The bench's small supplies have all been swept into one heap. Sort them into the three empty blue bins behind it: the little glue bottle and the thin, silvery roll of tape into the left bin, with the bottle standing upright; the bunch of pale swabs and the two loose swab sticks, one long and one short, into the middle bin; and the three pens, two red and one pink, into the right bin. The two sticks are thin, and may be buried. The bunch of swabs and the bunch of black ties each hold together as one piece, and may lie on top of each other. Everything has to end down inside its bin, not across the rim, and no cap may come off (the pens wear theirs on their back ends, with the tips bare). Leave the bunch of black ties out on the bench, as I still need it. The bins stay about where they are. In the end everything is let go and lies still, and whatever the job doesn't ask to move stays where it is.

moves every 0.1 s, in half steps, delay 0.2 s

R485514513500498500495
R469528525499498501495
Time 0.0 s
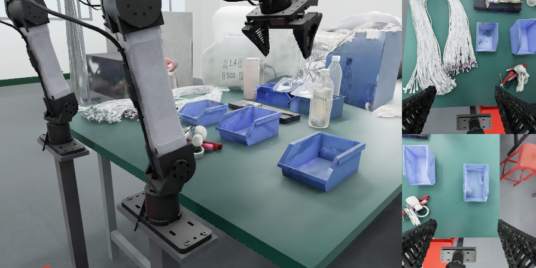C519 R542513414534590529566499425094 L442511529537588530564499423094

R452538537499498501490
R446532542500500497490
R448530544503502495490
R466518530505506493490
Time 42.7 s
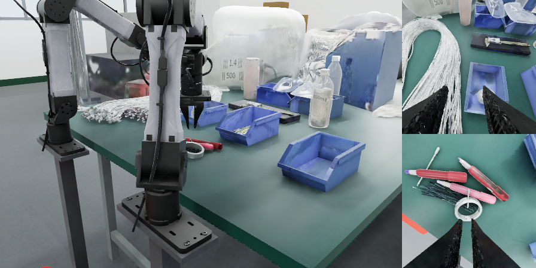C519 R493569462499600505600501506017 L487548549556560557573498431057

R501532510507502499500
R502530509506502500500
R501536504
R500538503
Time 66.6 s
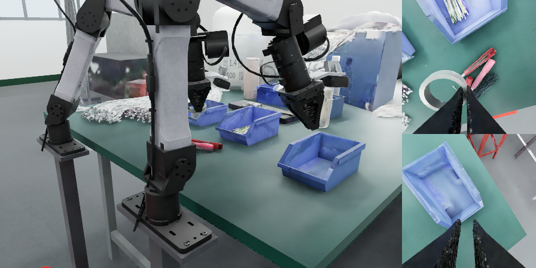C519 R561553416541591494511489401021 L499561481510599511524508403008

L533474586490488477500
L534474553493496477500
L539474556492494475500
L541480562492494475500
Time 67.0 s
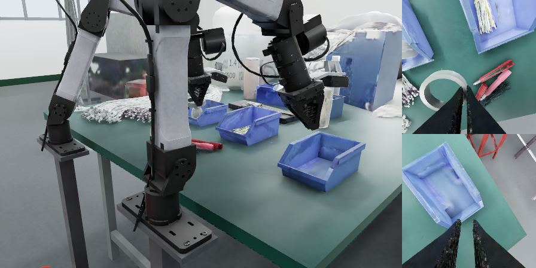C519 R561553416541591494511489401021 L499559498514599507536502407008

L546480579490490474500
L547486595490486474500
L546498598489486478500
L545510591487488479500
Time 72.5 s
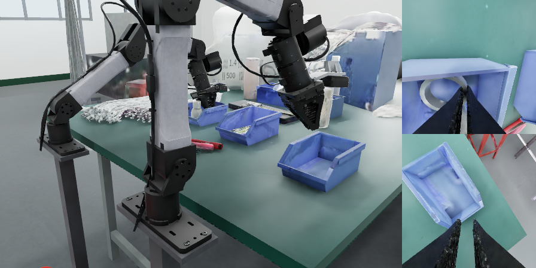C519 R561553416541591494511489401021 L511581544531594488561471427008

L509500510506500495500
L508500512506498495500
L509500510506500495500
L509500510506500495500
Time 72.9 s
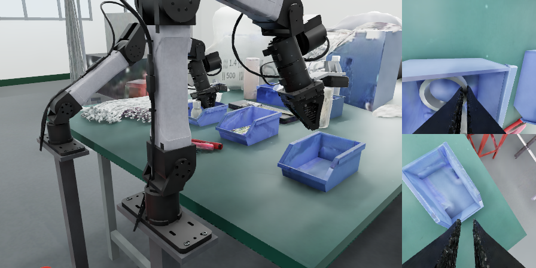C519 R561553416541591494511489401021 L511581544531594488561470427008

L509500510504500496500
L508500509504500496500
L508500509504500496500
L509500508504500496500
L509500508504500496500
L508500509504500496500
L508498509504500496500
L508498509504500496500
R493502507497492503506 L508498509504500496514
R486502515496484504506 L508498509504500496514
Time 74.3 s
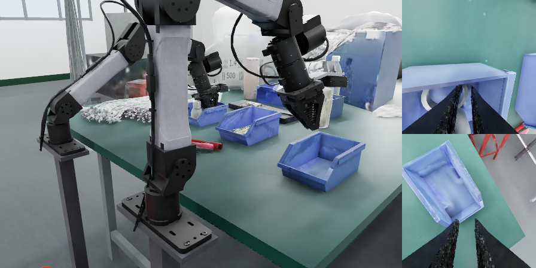C519 R560553418540591495519486403027 L513582545534594490560470426021

R457504533488458516500 L493366501509498489500
R455502534488458516500 L480346502509496486500
R455502537489458515500 L465340499509494486500
R457498538491460514500 L452348497508494491500
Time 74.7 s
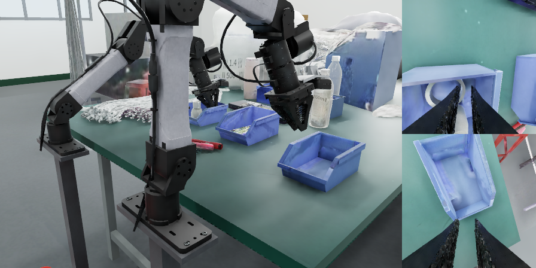C519 R555556423536593496538481409027 L514574546538592493559470425021

R459496539492460515500 L424384498502490496500
R459496539492460515500 L402422498499486501500
R459496539492458515500 L388448497496486504500
R455496537492458515500 L395452502500486500500
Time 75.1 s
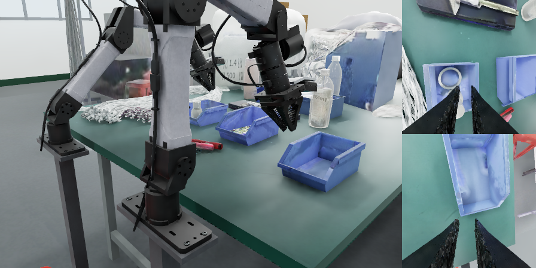C519 R551557427532595496552479417027 L509558546543590498559470425021

R455496537492458515500 L406446508503486495500
R455496537492458515500 L410444510506486492500
R449498542492454515500 L441448509506490492500
R445500546492448518500 L470454505506494492500
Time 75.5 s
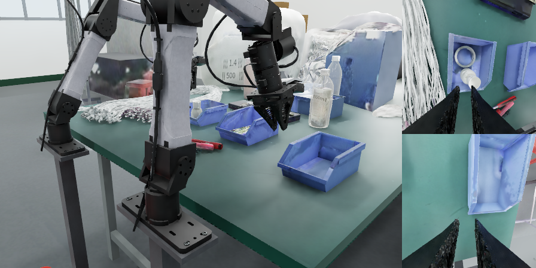C519 R546559433528596498568479430027 L490556546539592498567470432021

R442500549492444518500 L494460500505500493500
R440500550493442519500 L496468496
R439500549493440519500 L496468493
R438500547493440519500 L496468493
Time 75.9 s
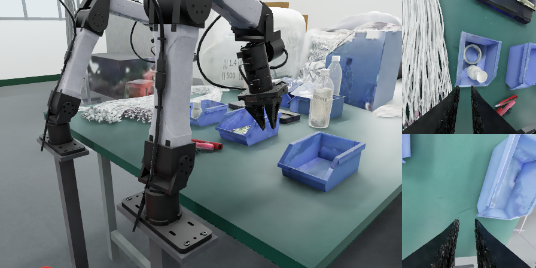C519 R540560439523597500584479449027 L487554548541591501568470433021

R438502547493440519500 L496470493
R435502547493440519500 L496472493
R435500547494438521500 L496480493
R433500545496438520500 L496490493
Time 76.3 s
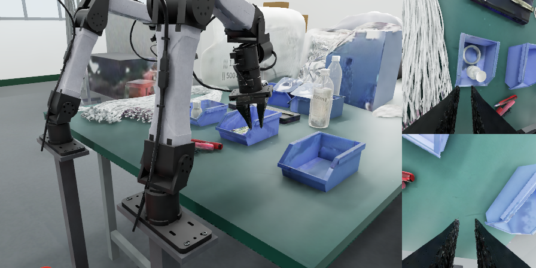C519 R534562446518598501594483471027 L487552548542591502567470432021

R435500544496438520500 L498498494
R432500544497438518500
R433502545499438520500
R432502544499440520500
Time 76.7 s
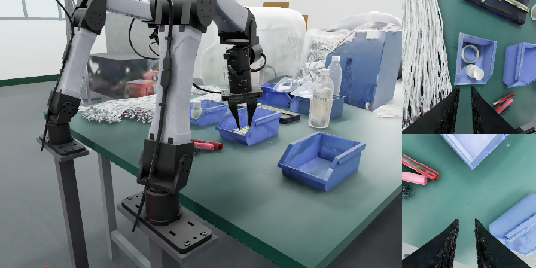C519 R527564454511599504599488502027 L486550547542591501567470432021

R432500544499440520500
R432500544500438518500
R429500544500438518500
R429500541502438520500
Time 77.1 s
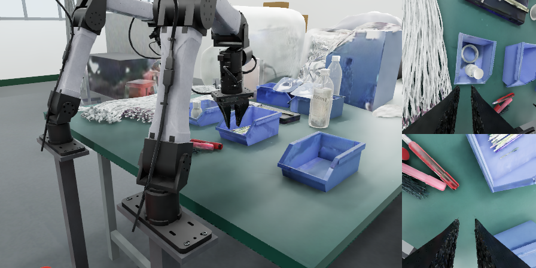C519 R520566462505600506595493529027 L486550547543590502567470432021

R429500541502438520500
R429500541503438519500
R431500537503440519500
R434498531503446519500
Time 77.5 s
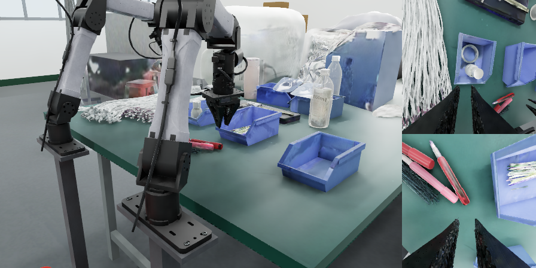C519 R514568468500600508586496551027 L486550547543590502567470432021

R442498528502454517500
R454494517502466514500
R455494513501472513500
R457492509501474513500
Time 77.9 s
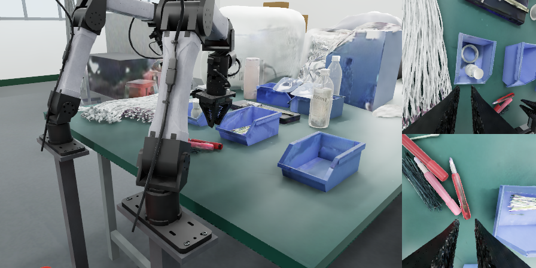C519 R509569474495599509572497569027 L486550547543590502567470432021

R455494513501474513500
R457494514502474514500
R457494514502476514500
R458494513501476513500
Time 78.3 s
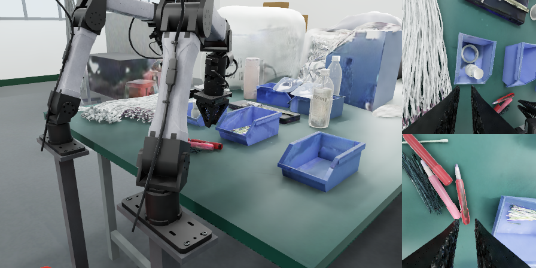C519 R506570476492599510564497576027 L486550547543590502567470432021

R461492513501480513500
R464490508501484513500
R467490502499488511500
R470490500499490511500
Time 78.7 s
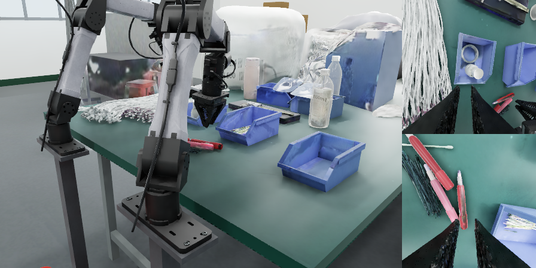C519 R505571477491599510559497580027 L486550547543590502567470432021

R470490500498492510500
R470490500498492510500
R475492498498494510500
R482496495497496508500
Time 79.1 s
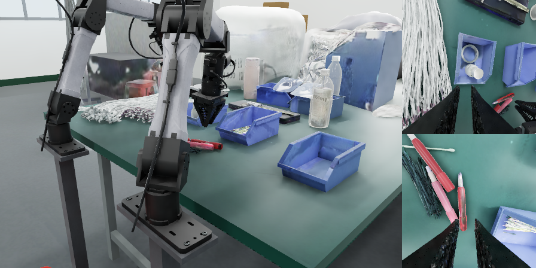C519 R503570478489599511557497582027 L486550547543590502567470432021

R491500492497498505500
R496502496
hold
hold
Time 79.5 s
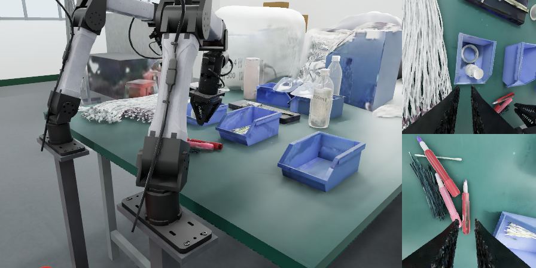C519 R501569478485598510555500583027 L486550547543590502567470432021

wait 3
R499516501
R496534501499498499500
R494552502
R491566502
R494566502
R497556505
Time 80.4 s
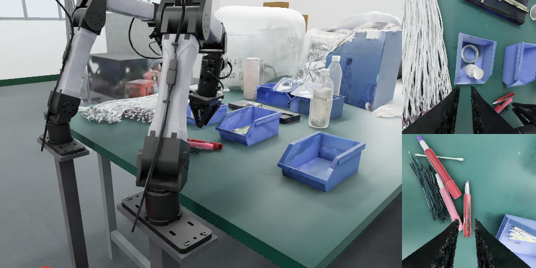C519 R500572477484598508555502584027 L486550547543590502567470432021

R499538508506500498500
R499532508506500498500
R501532507
R498536504
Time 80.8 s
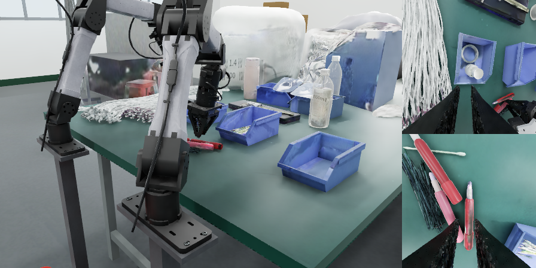C519 R499579477484598507554503584027 L486550547543590502567470432021

R499538501
R499536501
R499536501
R499530501
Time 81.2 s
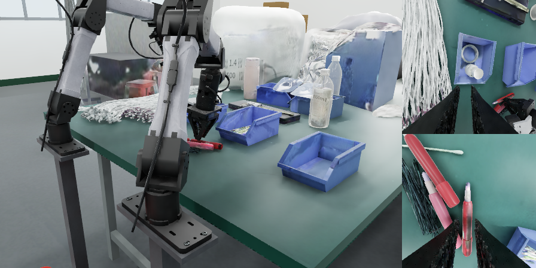C519 R499582478484598508554502584027 L486550547543590502567470432021

R497524500
R499520501
R499516499
R499516499
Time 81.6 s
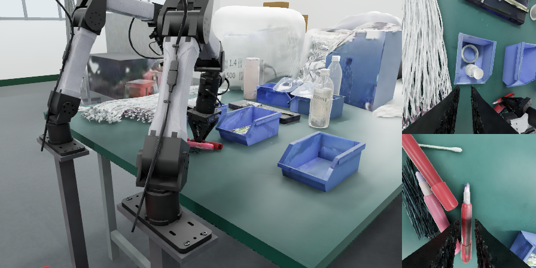C519 R499583478484598508554502584027 L486550547543590502567470432021

R500518497
R499514499
R500508500
R500504503
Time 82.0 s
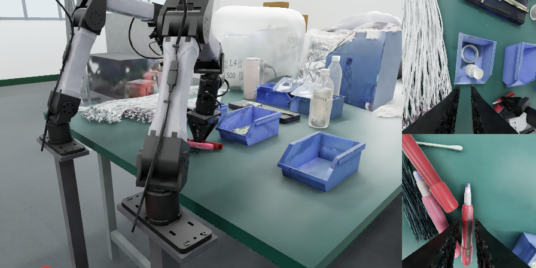C519 R498585478484598508554502584027 L486550547543590502567470432021

R501502501
hold
hold
hold
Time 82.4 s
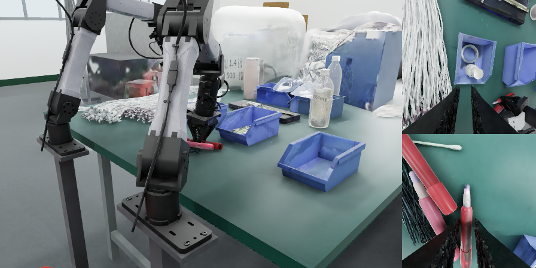C519 R498585478485598509553500585027 L486550547543590502567470432021

R500500497500500500495
R500500497500500500495
R501500499500500500492
R503498500500500500492
R501496501500500500492
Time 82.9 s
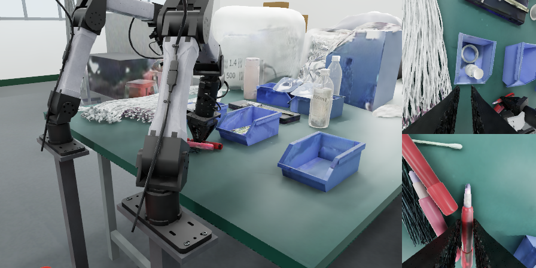C519 R498586478485598509554501584020 L486550547543590502567470432021

R501496501500500500493
R501496501500500500493
R501498501500500500495
R501496501500500500495
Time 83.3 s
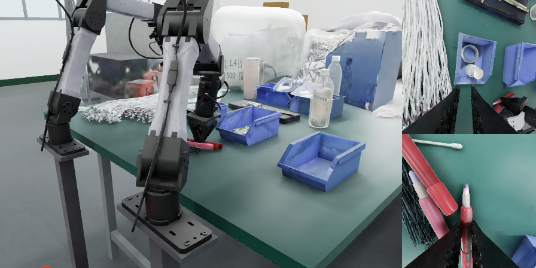C519 R498586478485598509554501584015 L486550547543590502567470432021

R501484501500500500506
R501472501
R501450501
R503428500
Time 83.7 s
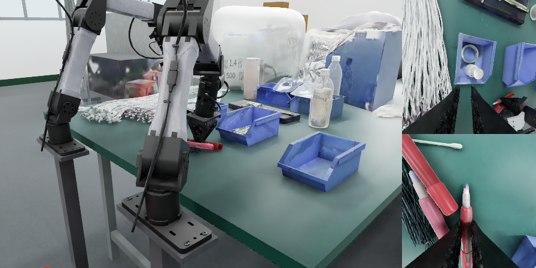C519 R498586478485598509554501584015 L486550547543590502567470432021

R500412497
R501402492
R501418489
R499434487
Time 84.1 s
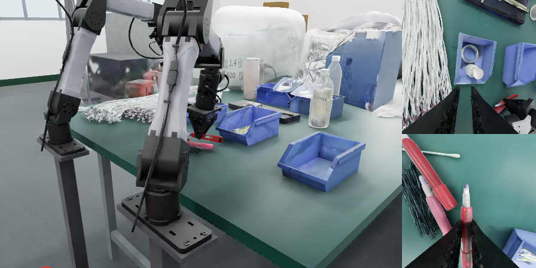C519 R498580479484598508554502584015 L486550547543590502567470432021

R499448487
R501454492
R502454496506500498500
R501454499507500496500
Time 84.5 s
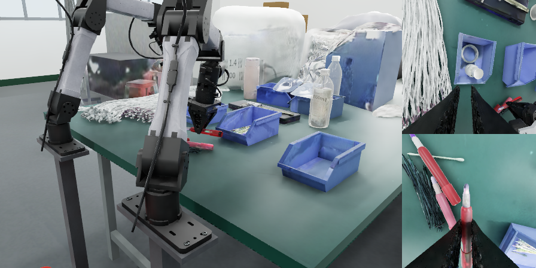C519 R498577478484598506554504584015 L486550547543590502567470432021

R503458500507500496500
R504472502506500498500
R503490500
R501504499
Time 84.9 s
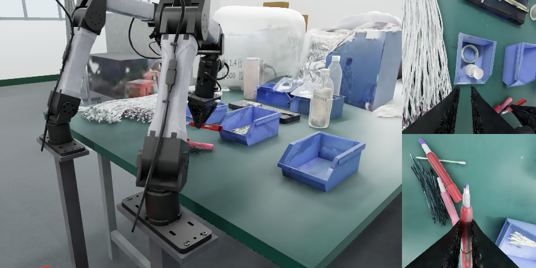C519 R498571478484598509554501584015 L486550547543590502567470432021

R500508497
R501508499
R503508500
R503508500
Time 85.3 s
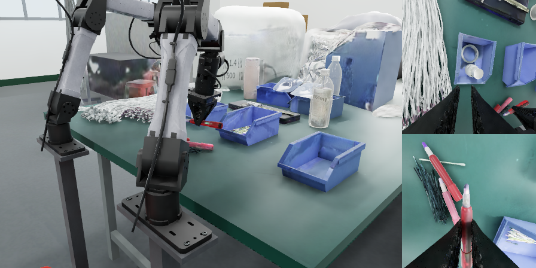C519 R498570478485598509554500584015 L486550547543590502567470432021

R500506500
R500506500
R500506500
R500506500
R500506500
R512502492497508500500
R524498484495516497500
R544492469490530495500
R565484456488542492500
R580476443488552492500
R580468437488554489500
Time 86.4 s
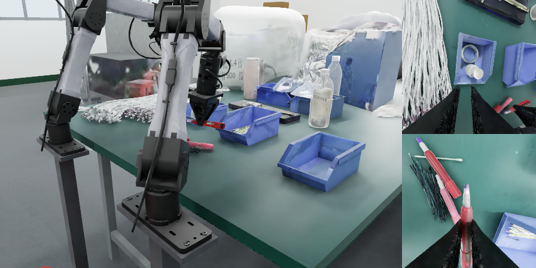C519 R503570476488599508561501579015 L486550547543590502567470432021

R576464435489554488500
R572466434488554489500
R571472432488556489500
R571476429488556489500
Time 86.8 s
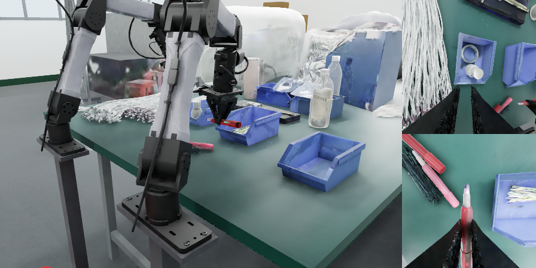C519 R515567470494600507578500563015 L486550547543590502567470432021

R572476431489556488500
R571474432491556487500
R571476432494556487500
R571476432494556487500
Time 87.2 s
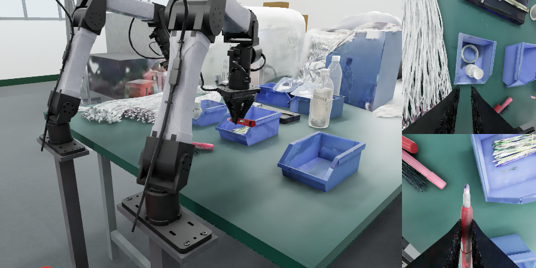C519 R527564463500600503592498540015 L486550547543590502567470432021

R572478434495556486500
R572480434495556486500
R572480436498556483500
R573480438500556482500
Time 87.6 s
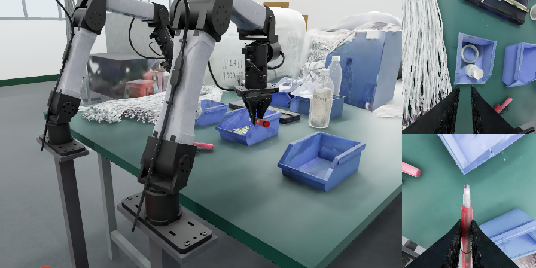C519 R540562453507600499599493511015 L486550547543590502567470432021

R575480439501554480500
R577480442503554479500
R581482447504554478500
R585484451507554475500
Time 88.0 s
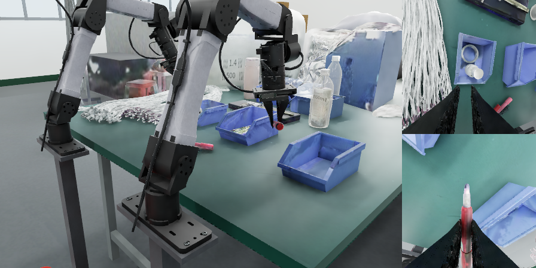C519 R551561444512599495598487485015 L486550547543590502567470432021

R589484456509554471500
R593484458510556469500
R595490459510556469500
R596496458512554471500
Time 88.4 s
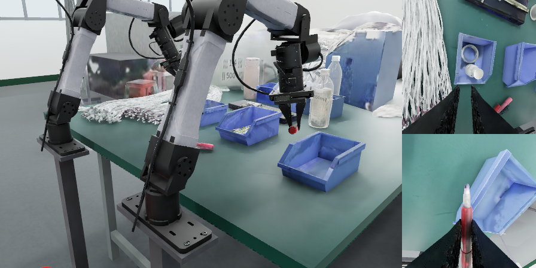C519 R561561435518598491590480461015 L486550547543590502567470432021

R597510459513554470500
R599526461513552470500
R577528475509540476500
R555560484504528483500
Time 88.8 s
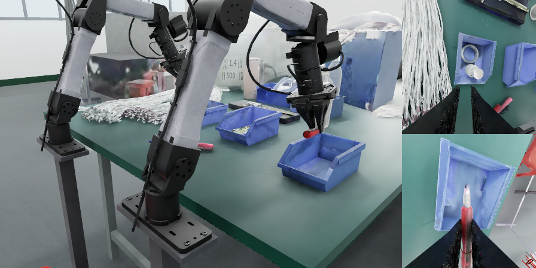C519 R573560428527596491574473438015 L486550547543590502567470432021

R536582492502518487500
R530590495502514490500
R529582496502510490500
R534566499504508489500
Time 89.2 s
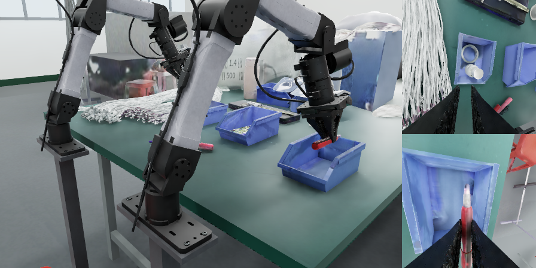C519 R576567426529595489567472432015 L486550547543590502567470432021

R531554499504508489500
R528546499502508490500
R523536496501508492500
R519534494499506493500
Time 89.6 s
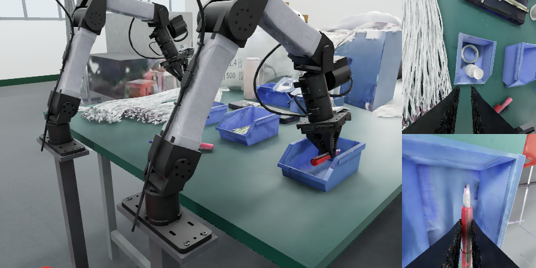C519 R578576426530595489566471430015 L486550547543590502567470432021

R516536494499506493500
R515538492499506493500
R515542492499506496500
R515540492499506496500
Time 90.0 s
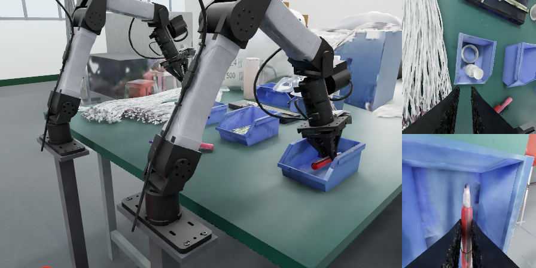C519 R578577426531595490565471430015 L486550547543590502567470432021

R516536494499506496500
R513530494499506496500
R512526492499506496500
R512524492499506496500
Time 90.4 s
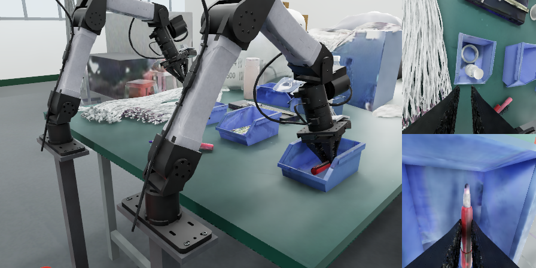C519 R579580427531595490565471430015 L486550547543590502567470432021

R510524491499506496500
R510522491499506496500
R510522491499506496500
R510518491499504496500
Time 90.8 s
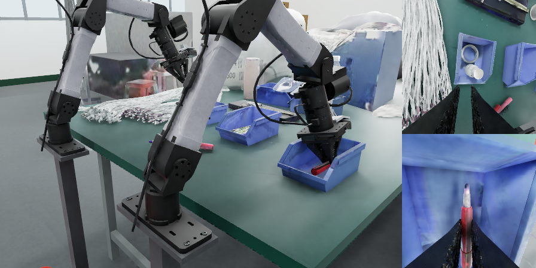C519 R579581427531594490565471430015 L486550547543590502567470432021

R510510494
R507502496
R504498502
hold
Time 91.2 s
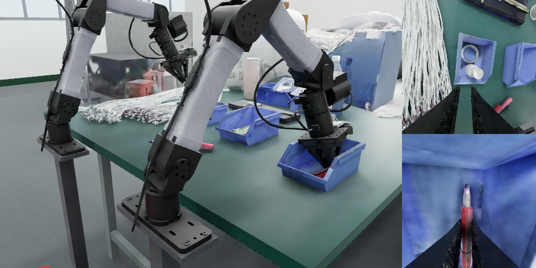C519 R580583425532594489563470429015 L486550547543590502567470432021

hold
hold
hold
R497500500499500501514
R497500500499500501514
